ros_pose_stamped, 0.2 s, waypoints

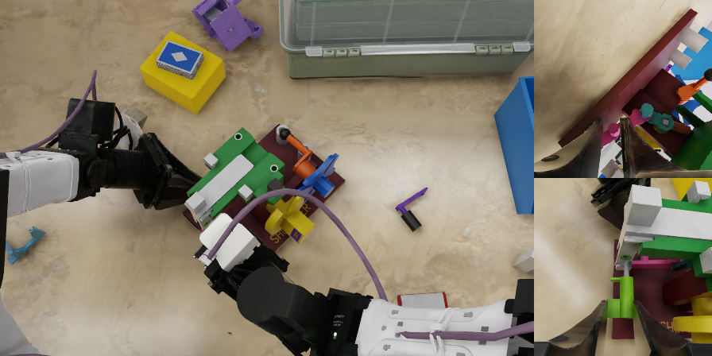R 201 63 84, 68 61 -41, 71 -69 15, 26. L 316 118 30, 20 -74 -64, 50 -48 72, 21. Camera 1 1 849, 38 1 -93, 0 -100 -1
right_pose: {position: {x: 0.2009, y: 0.0628, z: 0.0839}, orientation: {x: -0.757, y: -0.364, z: -0.521, w: 0.149}}
right_gripper: {position: 0.0261}
left_pose: {position: {x: 0.3155, y: 0.1184, z: 0.0297}, orientation: {x: 0.861, y: 0.282, z: -0.021, w: 0.424}}
left_gripper: {position: 0.0207}

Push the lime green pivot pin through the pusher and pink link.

right_pose: {position: {x: 0.2009, y: 0.0629, z: 0.0837}, orientation: {x: -0.757, y: -0.364, z: -0.521, w: 0.150}}
right_gripper: {position: 0.0004}
left_pose: {position: {x: 0.3115, y: 0.1123, z: 0.0319}, orientation: {x: 0.862, y: 0.280, z: -0.014, w: 0.422}}
left_gripper: {position: 0.0214}
